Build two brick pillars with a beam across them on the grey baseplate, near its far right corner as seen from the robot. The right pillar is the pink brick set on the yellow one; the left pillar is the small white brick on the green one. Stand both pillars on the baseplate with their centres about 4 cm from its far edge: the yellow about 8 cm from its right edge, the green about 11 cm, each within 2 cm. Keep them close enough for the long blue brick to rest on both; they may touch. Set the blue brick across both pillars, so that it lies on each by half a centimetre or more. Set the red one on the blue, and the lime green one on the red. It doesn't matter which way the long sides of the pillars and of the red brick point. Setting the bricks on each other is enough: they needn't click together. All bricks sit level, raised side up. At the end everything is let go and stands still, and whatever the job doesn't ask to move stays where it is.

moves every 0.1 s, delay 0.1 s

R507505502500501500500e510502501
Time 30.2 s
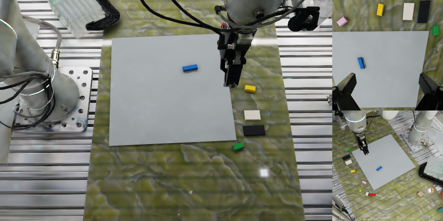C569 R539663342500600500496500600096e432513333

R526519507501505500500e535508505
R547540512501509500500e564518511
R559559514501511501500e584529517
R557571512500511502500e588539521
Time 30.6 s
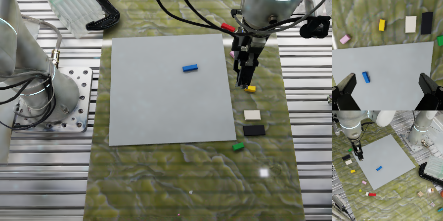C569 R552671345502600501506499600096e445517336

R548568508499509502500e576541521
R530550504498506501500e550531516
R514524502e523516508
R504507501
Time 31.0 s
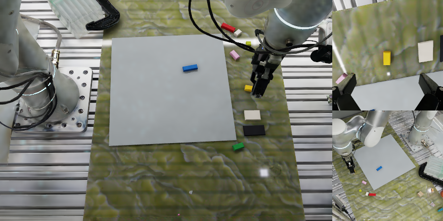C569 R567692348500600500517500598096e469529342

R503500500
R502499500
R502499500
hold
hold
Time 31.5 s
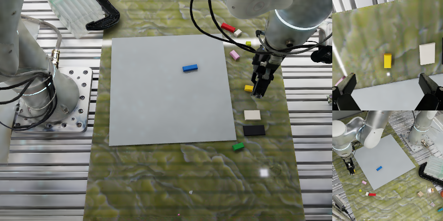C569 R568694349500600500517500598096e471530343

hold
hold
R500503500500500500460
R499507500500500500460
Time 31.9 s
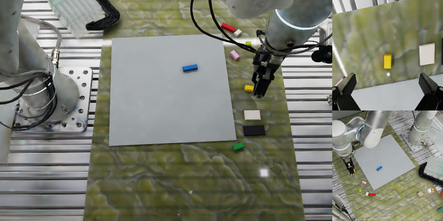C569 R568694349501600500517500598096e471530343

R498509500500499501460
R497510500500499501460
R498510500500500500478
R499510500500500500484
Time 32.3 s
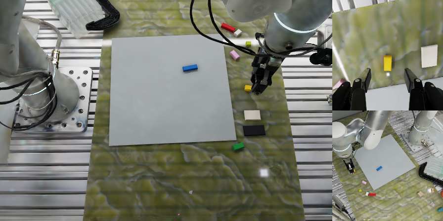C569 R568696349501600500517500599047e473531343

R496512499
R496513499
R497514499
R497514500
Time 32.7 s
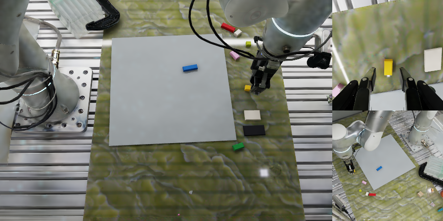C569 R569700349501600500517500599039e475533344

R497510500
R497507500500500501494
R498506499500500500494
R499505499500500500488
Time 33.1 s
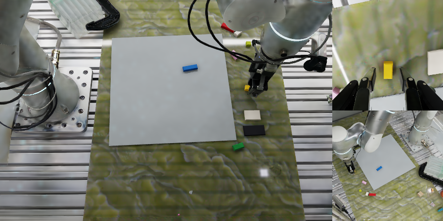C569 R568703349500600500517500599039e476534344

R497504499500500501494
R497502500500500501489
R499501500500500500495
R500500500500500500474
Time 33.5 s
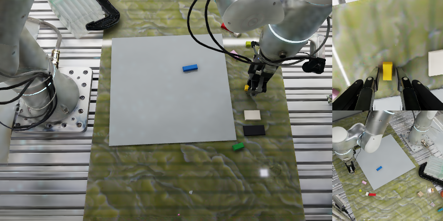C569 R568704348500600500517500599024e477535344

R499500500500500500478
R499500500500500500480
R500500500500500500486
R499498500500500500486
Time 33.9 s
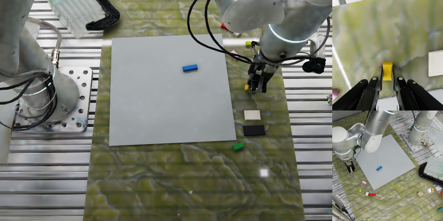C569 R568704349500600500517500599015e477535344

R500495500500500500486
R500491500
R501487501
R501486501500492500490
R502486501500483499490
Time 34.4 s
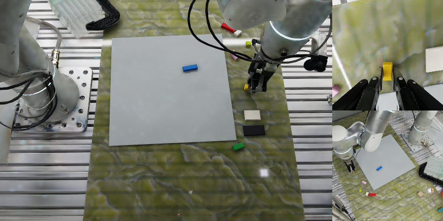C569 R567701348499600500514501599015e475533344

R503486501501481499490
R501486501501481500490
R500491501500490500490
R503494502
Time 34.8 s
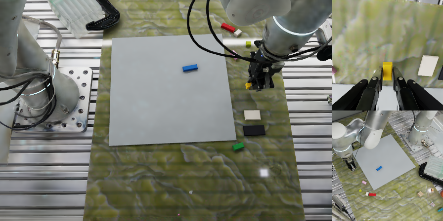C569 R567697348499600500489500599015e473531341

R501498502
hold
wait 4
R500500500e500500499
R499500498500497500490e499499498
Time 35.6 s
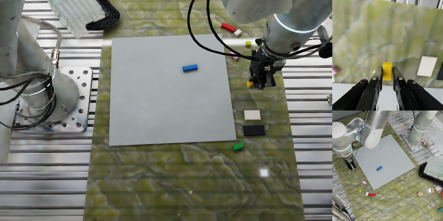C569 R568696348500600500488500599015e472531340

R496500495501493500490e498499496
R494501491500490500490e497498494
R491501488500488500490e496497493
R488502488500485501490e495497493
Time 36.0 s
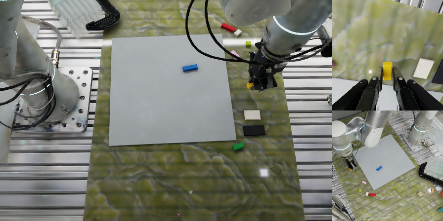C569 R567696347501600500475500597015e472530339

R486502486500483501490e494496491
R486502485500481500490e493496490
R484502484500480500490e492495490
R482503483500479501490e492495490
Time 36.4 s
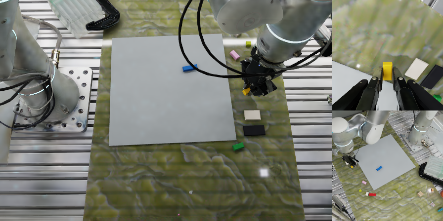C569 R563696342501600500449500586015e469529336

R481503483500478501490e492495489
R481502483500477501490e491495489
R480502484500477501490e490495489
R481502485500477500490e490495490
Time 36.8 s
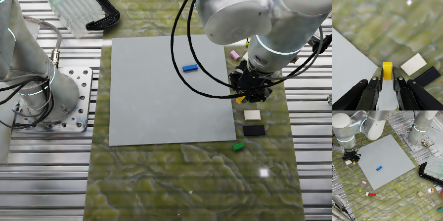C569 R557697336500600500422500562015e466527332

R481502485500477500490e490495491
R479502486500478501490e490495491
R481502487500480501490e491496491
R483502488500481501490e491496492
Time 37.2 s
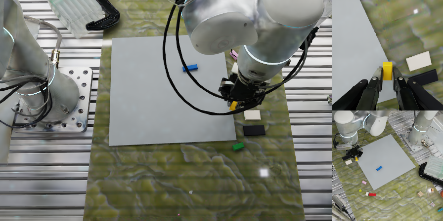C569 R551697331500600500405500531015e463525328

R483502489500482500490e492496493
R485502491500484500490e492496494
R485502492500487501490e493497495
R488501493500490501490e495498496
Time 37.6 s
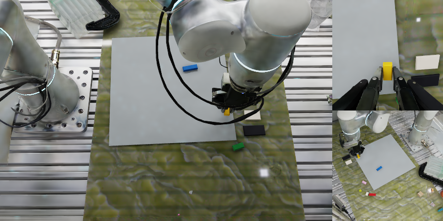C569 R546697327501600500400501507015e460524326

R492500495500492500490e496498497
R495501497500496500490e497499498
R496501498e499500499
R498501499
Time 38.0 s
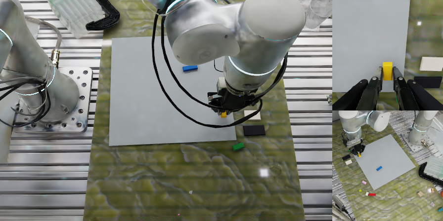C569 R544697326500600500400500495015e458523325

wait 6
R498505499
R498510500
R497512500
R497512500
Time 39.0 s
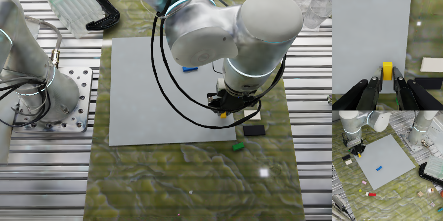C569 R544698325501600500400501495015e459524325

R498509500
R499507500
R499505500
R500503500
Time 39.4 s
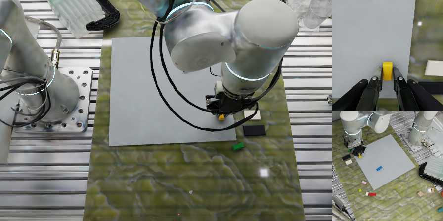C569 R543702325500600500400500495015e462525325

R500502500500500500514
R500501500500500500512
R500501500500500500512
hold
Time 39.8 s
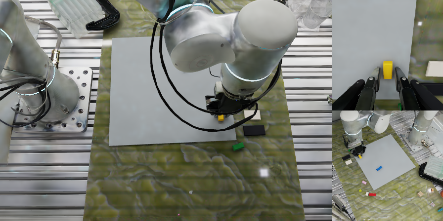C569 R543703325500600500400500495025e462525325

hold
hold
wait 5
R500497500500500500512
R500494500500500500512
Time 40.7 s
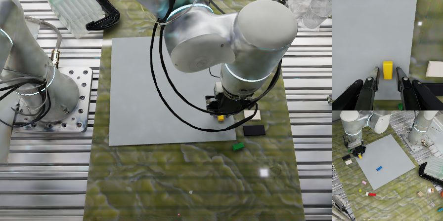C569 R542703325500600500400500495027e462525325

R501490500500500500511
R503487500
R504485501500508499500
R505484501500516499500
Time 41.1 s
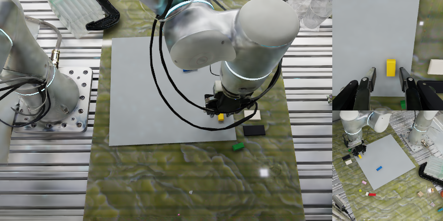C569 R541700325499600500400499498039e460524325

R504484501500518499500
R505484500500519499500
R505489499499510499500
R506493499
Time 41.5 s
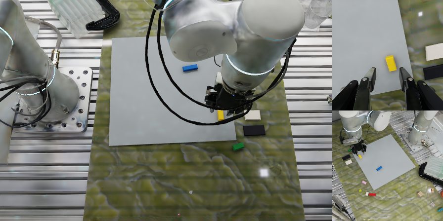C569 R541696325499600500403499523039e457522327

R503497500
R502498500
R502498500
R502498500
R502498500
R501499500
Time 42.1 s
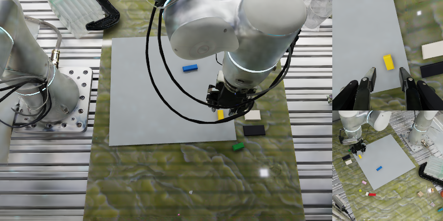C569 R542695325500600500403500523039e456522327

hold
R501500498501503500500e501500499
R504501493501509500500e503502499
R508501485500517500500e506503499
R511503477500524500500e510505499
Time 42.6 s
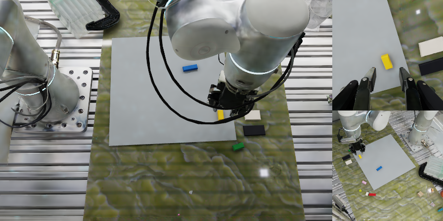C569 R543694324500600501405500533039e457522327

R513503472500528500500e513507500
R515503469499531500500e514508500
R517503467499533500500e515508500
R516503468500532500500e515509499
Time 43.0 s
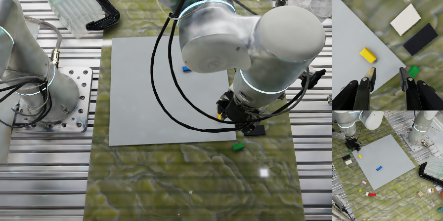C569 R548695316500600500424500565039e460524327

R514502468500529500500e514508499
R513501472499525500500e512507500
R510501478499519500500e510506500
R507502487500510500500e507504500
